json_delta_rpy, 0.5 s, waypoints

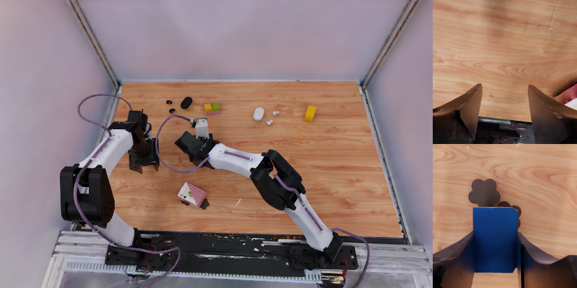R 374 100 41, 70 9 -71, 12 -99 0, 43. L 287 288 83, 15 3 -99, 17 -99 -1, 53. Camera -144 -19 973, 51 6 -86, 2 -100 -5

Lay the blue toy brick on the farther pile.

{"right": {"position": {"x": 0.0, "y": 0.0, "z": -0.1}, "grip": 0.67}, "left": {"position": {"x": 0.1, "y": 0.0, "z": 0.1}, "rotation": {"roll": 0.0, "pitch": -0.1, "yaw": 0.0}}}
